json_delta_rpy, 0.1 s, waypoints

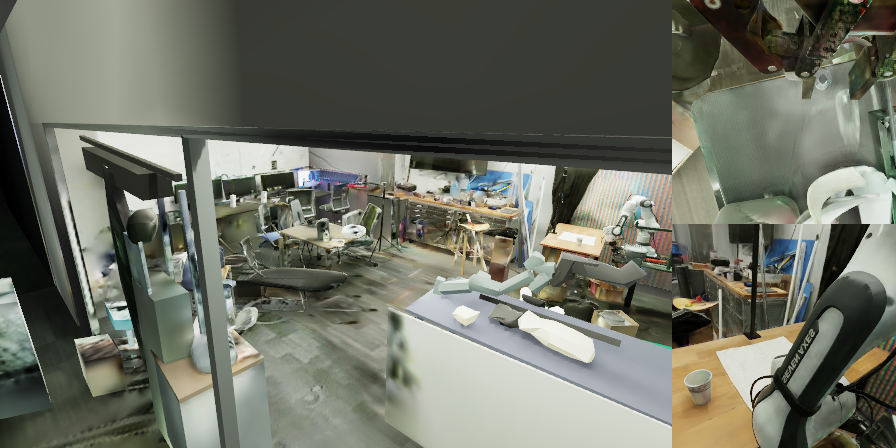R 193 206 -48, -47 9 -88, -20 -98 1, 29. Camera 66 5241 1471, 65 -70 -29, -73 -68 0

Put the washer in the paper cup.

{"arm": {"position": {"x": -2.5, "y": 1.4, "z": -15.0}, "rotation": {"roll": 0.4, "pitch": -0.5, "yaw": 1.1}}}
